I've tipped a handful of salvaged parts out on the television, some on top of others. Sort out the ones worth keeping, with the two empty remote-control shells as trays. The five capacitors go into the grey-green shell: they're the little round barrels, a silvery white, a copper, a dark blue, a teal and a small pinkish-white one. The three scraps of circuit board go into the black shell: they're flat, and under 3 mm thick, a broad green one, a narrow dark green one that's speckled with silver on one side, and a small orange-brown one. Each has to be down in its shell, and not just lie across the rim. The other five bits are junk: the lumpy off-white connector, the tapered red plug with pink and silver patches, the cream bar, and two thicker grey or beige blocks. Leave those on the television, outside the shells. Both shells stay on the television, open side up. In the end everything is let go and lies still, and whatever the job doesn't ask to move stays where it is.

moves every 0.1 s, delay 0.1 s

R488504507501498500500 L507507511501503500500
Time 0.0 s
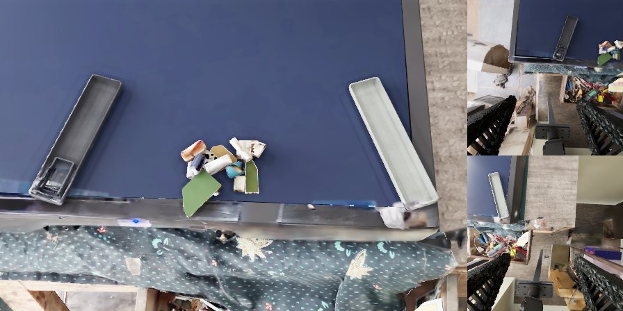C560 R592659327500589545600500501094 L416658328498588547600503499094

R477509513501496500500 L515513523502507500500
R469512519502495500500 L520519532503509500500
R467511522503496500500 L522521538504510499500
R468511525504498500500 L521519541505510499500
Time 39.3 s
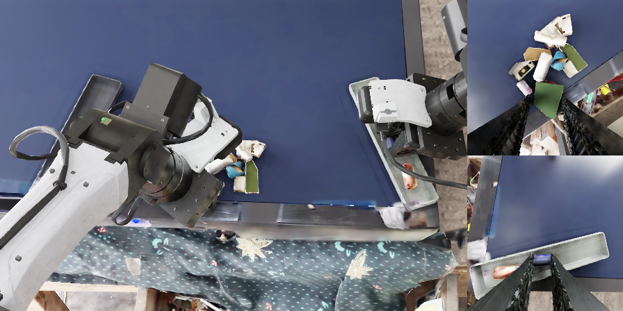C560 R538705374454588511497486599025 L477707357523593529574503433050

R502499500 L500503498
R502499500 L499503498
R502499499 L499503498
R502499499 L499503498
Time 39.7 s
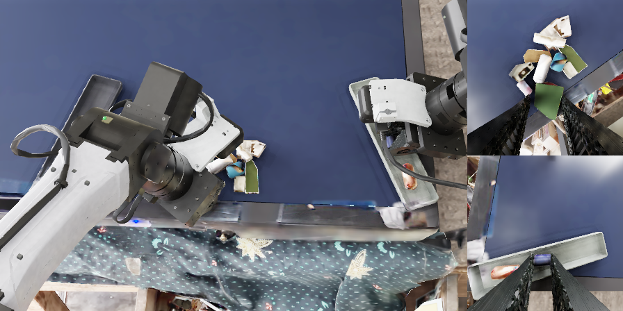C560 R539705374454588512497485599025 L477707357523593529573503432050

R501499499 L499503497
R501499499 L499503497
R501499499 L499503497
R501499499 L499503498
R501499499 L499503498
R501499499 L500505498
L500506498
L500506498
L499507498
L499507497
L499507497
L500507497
L500507497
L499507497
L499507498
L499506498
L499506497
L499506497
L499506498
L499506498
R499499499500500500514 L499504497498500500495
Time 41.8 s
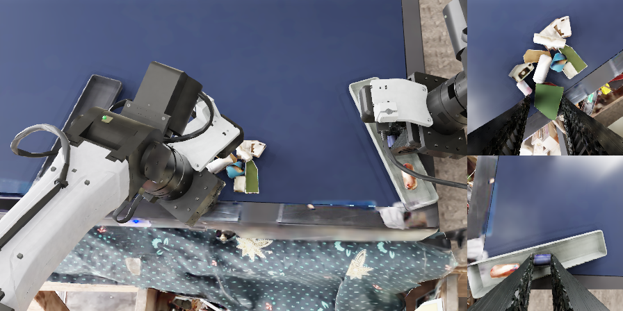C560 R539705374454588512497485599025 L477707357523593529573503432050

R499499499500500500508 L500502497499500501495
R498499499 L500502497499500501492
R496498498 L499502497498500501492
R495498498 L498503497498500501492
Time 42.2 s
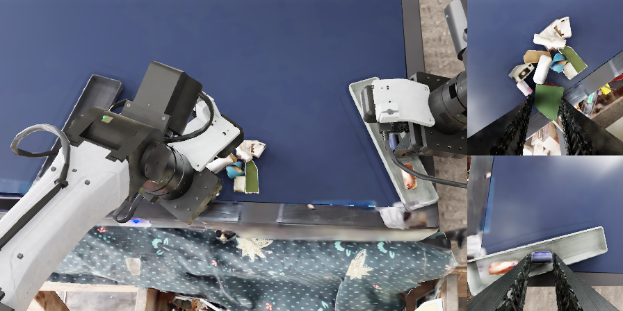C560 R540705375456589513497485599033 L478707357523593529573503432040

R495498498 L499502497498500501492
R495498498 L499502498499500500492
R495498498 L499502498499500500492
R495498498 L499502498499500500495
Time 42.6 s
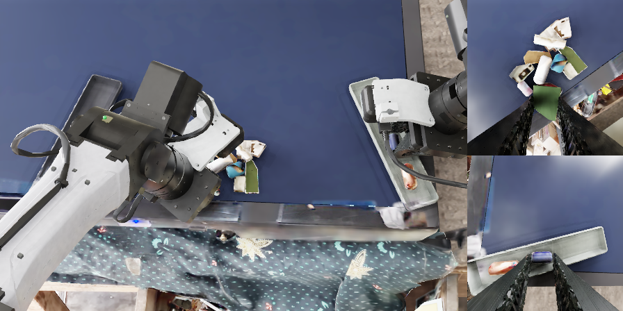C560 R540705375456589513497485599033 L478707357523593529573503432037

R496498498 L500502497499500500495
R497498499 L500502497499500500506
R499498500 L500502498
R499498500 L499502498
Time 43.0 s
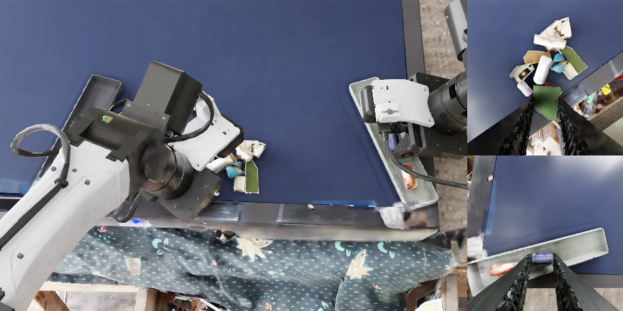C560 R540705374455588512497485599033 L478707357523593529573503432037

L499502498
L500502498
L500502498
R501479499505500501500 L499482497504500498500
R501459497510500502500 L498462496509500496500
R501442496514500502500 L498442495513500494500
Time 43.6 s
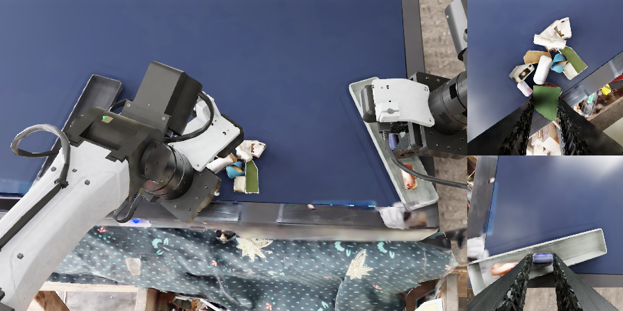C560 R540702373454588514498483599033 L477707357524593530573503432037

R500434496516499503500 L498423496518500492500
R500457499511500502500 L500426501518499492500
R500482501505500501500 L501438504516499493500
R500499503 L501457505512499495500
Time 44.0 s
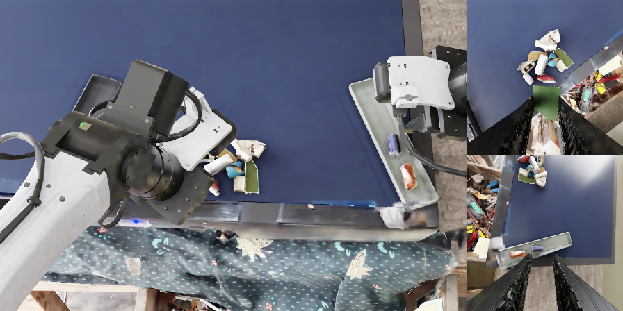C560 R540684372452583527498469595033 L476696354527589536573505432037

R485504503500499501507 L490466512508495497500
R470505501501498502507 L479466518507491498500
R457505499501497503500 L471465524506488499500
R460505501502497503500 L473464526507489498500
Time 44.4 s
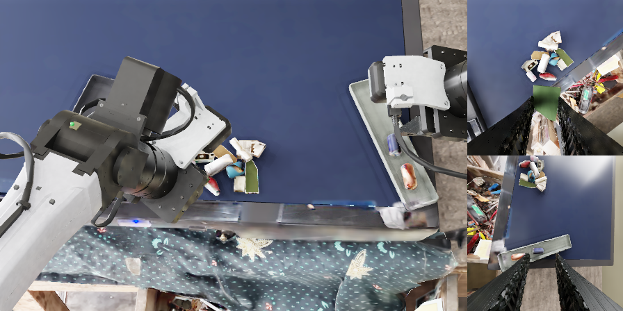C560 R534684370450583525497470595039 L473694355525590535576504435037

R460504504503498504508 L472469526506488499500
R461505507503499504508 L471473525504487500500
R455506507504499504505 L467472527504485500500
R460506507503498504500 L471472525505487500500
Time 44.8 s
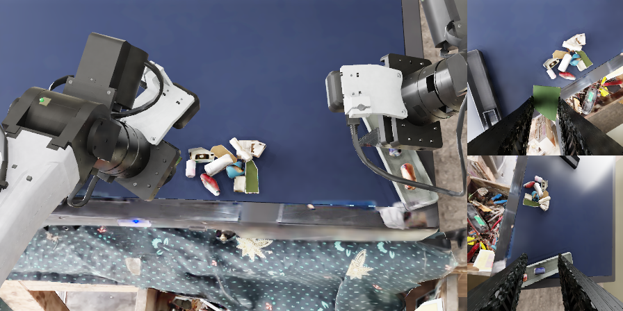C560 R522683368447581524495468595047 L465693362521591535582503442037

R459509507503498504509 L469472523505486501500
R459511509503499504508 L468472524505486502500
R453513511503499504505 L463472527504484502500
R457515510502499503500 L467473523505486502500
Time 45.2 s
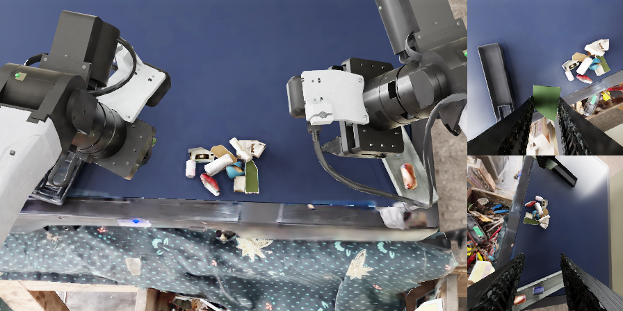C560 R510681366442578525493465594055 L457692367517592535587502451037

R456517512502499503509 L466475522504486502500
R456515514503499503508 L466476522503486503500
R453512515504499504500 L464476525503485503500
R457512514504499503500 L466478521503486503500
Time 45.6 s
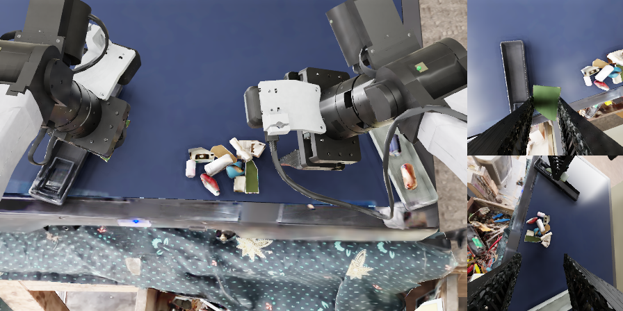C560 R498683365439576522491466593063 L448692374513593533592501460037

R465519514502500502505 L472485514502488503500
R473525516501501500505 L480489511501491503500
R477528517 L484492511502493503500
R479528516 L485491512503493503500
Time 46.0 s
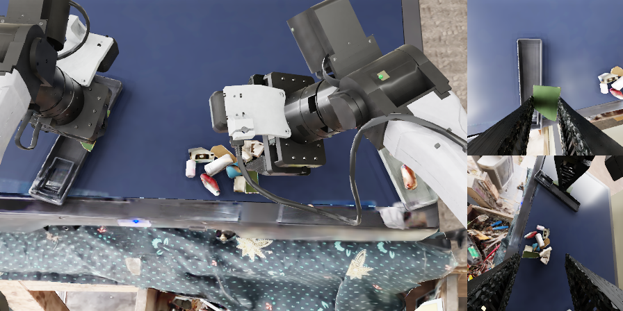C560 R491686365437575521491467594067 L444695377510595529594500466037

R481524515502501499500 L485488511504493503500
R483521515 L486484512505493503500
R484521516 L486482512506494503500
R484522515502501499500 L486482512506494503500
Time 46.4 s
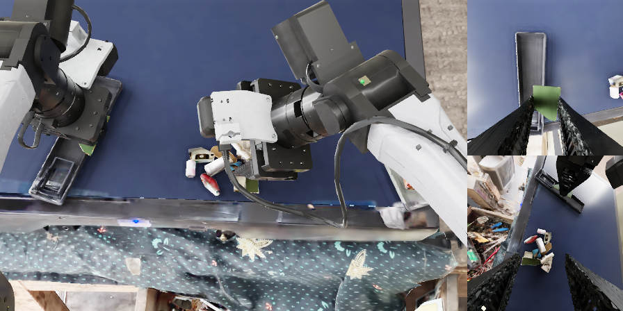C560 R488688365437575519490468594067 L443699377509596526595499468037

R484523515 L486483511505494503500
R484523515 L486483512505494503500
R487521514502501498500 L488482510506495503500
R489518514503501499500 L488480509506495503500
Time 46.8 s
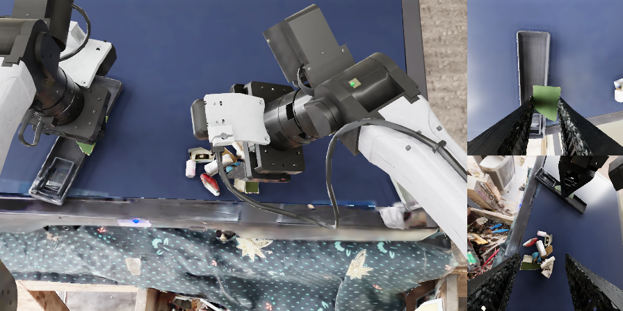C560 R486690365437575518490469594067 L442700378509597524595499469037

R491516514503501499500 L489478508507495503500
R492517512503501498500 L489478509507495503500
R492517512503501498500 L489478509507495503500
R492517512503501498500 L489477509507495503500
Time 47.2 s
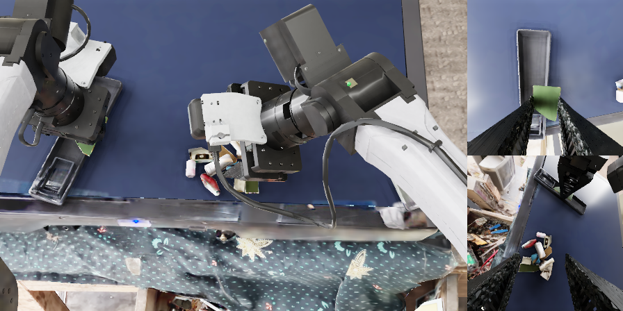C560 R485691366437575519490468594067 L441700378508597524595500470037

R493515511 L491480508507496503500
R495510508 L494485505505497502500
R498502505 L497490502503499501500
R499497503 L499490501
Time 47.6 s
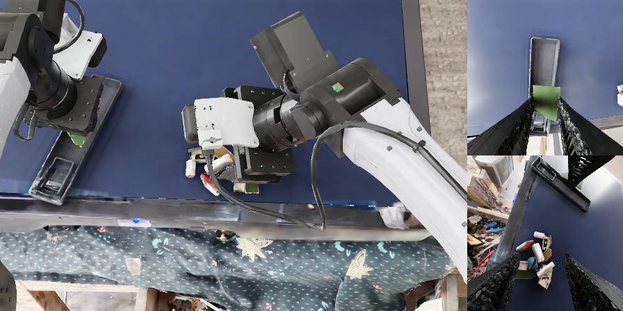C560 R483695368439576520490467594067 L439697380505596528596503473037

R499496502 L500490501
R500497500 L500492500
L501492500
R501501498 L501492500
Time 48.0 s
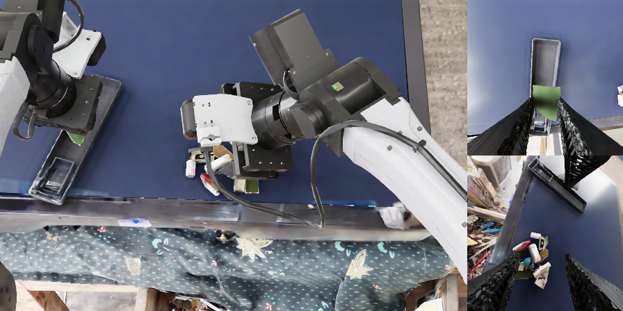C560 R483694369438575522490465593067 L439697380505596528596503473037

R501501498 L500492500
R501501498 L500493500
R501501498 L501495500
R501501498
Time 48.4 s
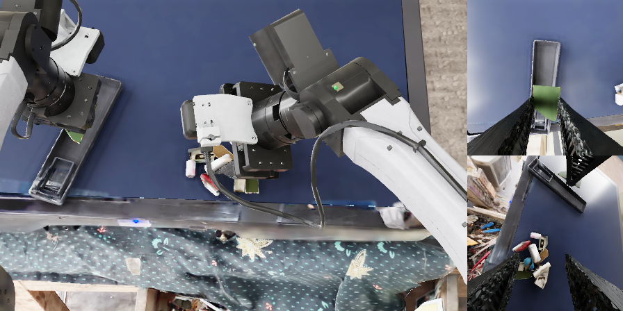C560 R483694369438575522490465593067 L439695380505595530596504473037

R501501498
R501501498
R501501498
R501501498
R501501498
R501501498
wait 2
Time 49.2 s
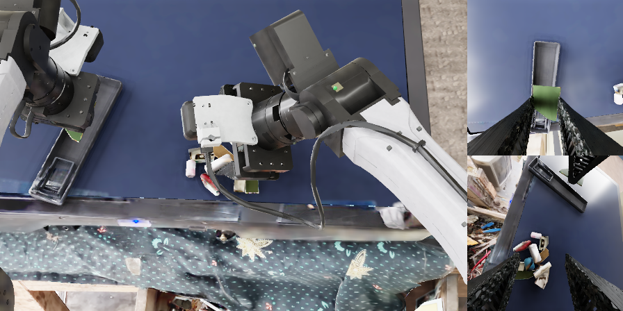C560 R483695369438576521490466593067 L439695380505595530596504473037

hold
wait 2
R499504498499500500495 L499508502
R498509496498500499495 L498512504
R497512496498499499492 L497516504500501499500
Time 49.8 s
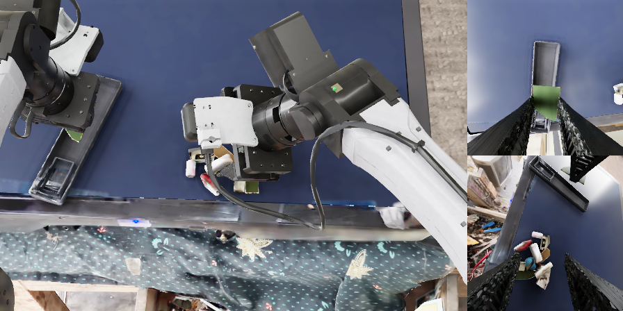C560 R483697368439577520490467594063 L439695380505595530596504473037

R495509497498500500492 L496520505
R496506499499500500492 L496518505
R497505500499500500492 L498514506
R498504501500500500492 L500514506
